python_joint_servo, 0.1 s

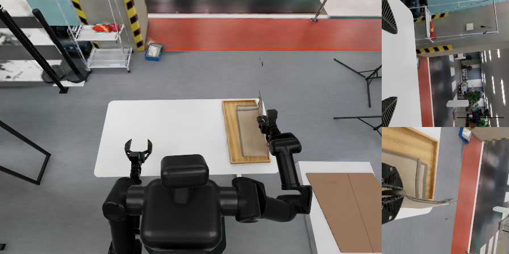R joints 0 -51 -12 -109 -51 49 -6, 563 -468 201, 84 -4 -54, 3 -99 13, 9. L joints 34 2 7 -126 -1 3 -2, 428 283 162, 99 6 -11, 5 -99 -9, 93. Camera -130 -25 1280, 49 0 -87, 1 -100 1
right.servo_j([-0.002, -0.887, -0.211, -1.905, -0.882, 0.860, -0.111])
right.gripper.move(0.009)
left.servo_j([0.594, 0.028, 0.120, -2.191, -0.010, 0.047, -0.028])
left.gripper.move(0.093)

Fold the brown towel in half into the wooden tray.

right.servo_j([-0.008, -0.853, -0.108, -2.002, -0.820, 0.876, -0.235])
right.gripper.move(0.000)
